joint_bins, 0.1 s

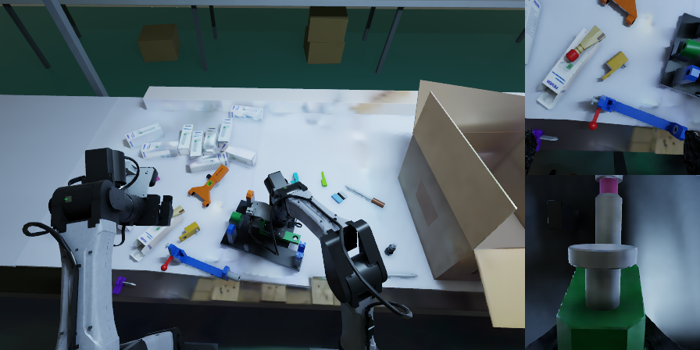R joints 26 116 87 -51 -11 -47, 362 -14 61, 7 24 -97, 96 -27 0, 30. L joints 13 76 98 -84 6 11, 271 279 310, 46 0 -89, 2 -100 1, 94. Camera -53 -8 872, 62 3 -78, 4 -100 -1

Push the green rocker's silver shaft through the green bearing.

128 130 128 128 128 128 0 128 128 128 128 128 128 255
